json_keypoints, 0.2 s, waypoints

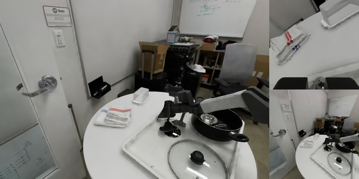R 698 -4 37, 87 22 -45, -2 -88 -47, 3. Camera 346 590 579, 62 -64 -46, -71 -70 1
{"arm": {"points": [593.9, -30.9, 91.0, 698.2, 5.7, 42.9, 697.7, -14.6, 31.9]}}

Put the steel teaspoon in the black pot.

{"arm": {"points": [602.1, -20.0, 123.2, 707.6, 24.2, 85.6, 708.6, 7.7, 74.3]}}
